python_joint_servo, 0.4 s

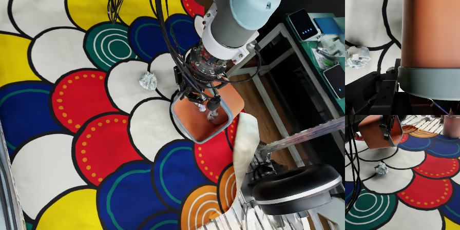R joints -10 -78 89 -95 -81 -114, 563 72 120, -3 17 -99, 97 25 1, 9. Camera 773 -317 659, -24 50 -83, 39 83 39
arm.servo_j([-0.172, -1.364, 1.559, -1.665, -1.409, -1.987])
arm.gripper.move(0.009)

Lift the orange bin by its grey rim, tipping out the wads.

arm.servo_j([-0.264, -1.307, 1.566, -1.620, -1.263, -2.059])
arm.gripper.move(0.000)
